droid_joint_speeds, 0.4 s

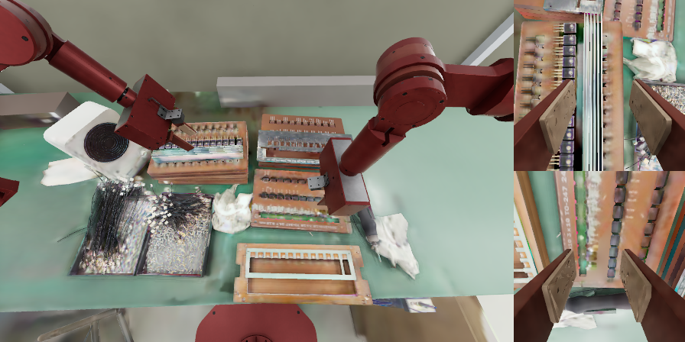R joints 51 81 -13 -83 102 79 -16, 560 -168 129, 1 1 -100, 100 -3 1, 34. L joints -37 70 -20 -75 -98 82 32, 692 176 190, 3 -50 -87, -100 -6 0, 42. Base. Head 0 61. Camera 398 1 547, 48 -1 -87, 0 -100 0

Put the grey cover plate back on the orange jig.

[-0.21, 0.22, 0.05, 0.91, -0.06, 0.09, -0.63, 0.56, 0.00, 0.00, 0.00, 0.00, 0.00, 0.00, 0.00, 0.43, 0.000, 0.000, 0.000, 0.00, 0.00]
